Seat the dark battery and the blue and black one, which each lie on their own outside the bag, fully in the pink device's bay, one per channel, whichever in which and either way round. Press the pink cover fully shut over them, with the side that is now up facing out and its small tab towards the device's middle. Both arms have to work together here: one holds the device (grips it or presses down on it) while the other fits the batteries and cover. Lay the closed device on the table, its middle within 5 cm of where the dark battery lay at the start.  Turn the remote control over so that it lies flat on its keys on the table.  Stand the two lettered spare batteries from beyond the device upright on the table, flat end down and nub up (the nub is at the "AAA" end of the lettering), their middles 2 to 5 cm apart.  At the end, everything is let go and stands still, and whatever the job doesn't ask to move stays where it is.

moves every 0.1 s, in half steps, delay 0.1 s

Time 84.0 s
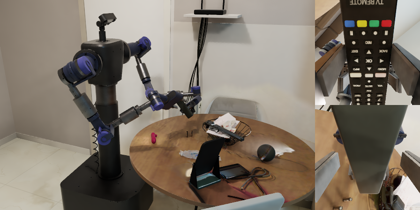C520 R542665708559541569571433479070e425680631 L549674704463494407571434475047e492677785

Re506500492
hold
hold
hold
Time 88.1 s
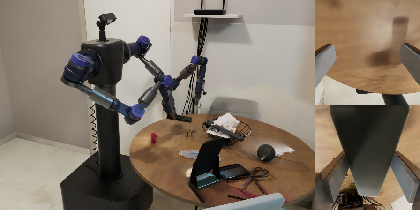C520 R533697712538591514509481598047e465656628 L576680749493600494471492405071e536655805

R508604527469480490490e473516560 L511502517515508485500
R504590522479484493490 L505500507508504493500
R502570517486488497490
R502544510492494498490
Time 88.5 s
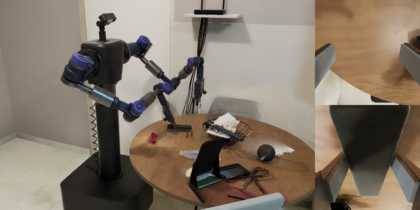C520 R534716716541591503497498600047e462657637 L577680751500600501467501406071e537654805

R500522504e476516519
R499510502e479514514
R497506501
hold
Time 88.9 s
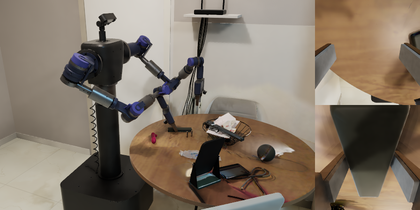C520 R535718717543590502496499600047e460658639 L577680751500600501467501406071e537654805

hold
hold
R499500502500500500520
R500500500500500500520
R500500500500500500509
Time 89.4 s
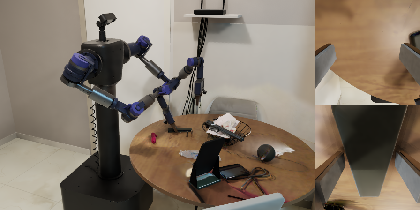C520 R535718717543590502496500600062e460658639 L577680751500600501467501406071e537654805

hold
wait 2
R496486500
R493470501
R480440492
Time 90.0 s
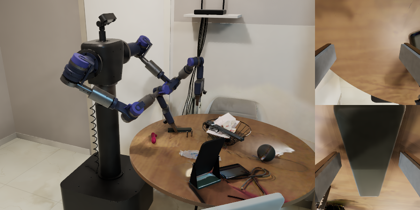C520 R534717717542591502496500600066e460658639 L577680751500600501467501406071e537654805

R467416485
R457416471
R451426456
R463450463e493510478
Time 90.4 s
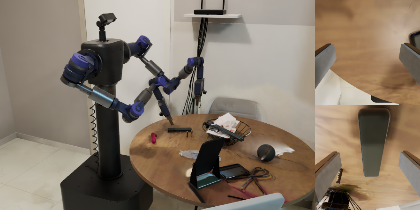C520 R526700713543590503495499600066e461658636 L577680751500600501467501406071e537654805

R478470477e492508489
R489486490
R497496496
hold
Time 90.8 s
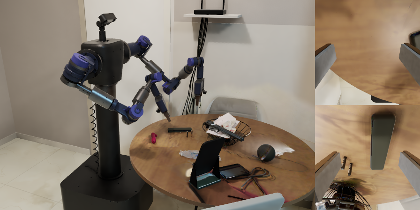C520 R523694709543590503496499600066e461659633 L577680751500600501467501406071e537654805

hold
hold
hold
hold
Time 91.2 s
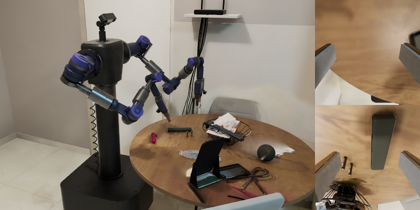C520 R523694709543590503496499600066e461659633 L577680751500600501467501406071e537654805

hold
hold
hold
hold
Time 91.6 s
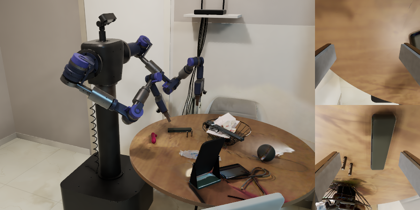C520 R523694709543590503496499600066e461659633 L577680751500600501467501406071e537654805

hold
hold
hold
hold
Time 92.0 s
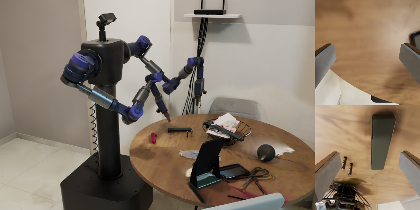C520 R523694709543590503496499600066e461659633 L577680751500600501467501406071e537654805

done
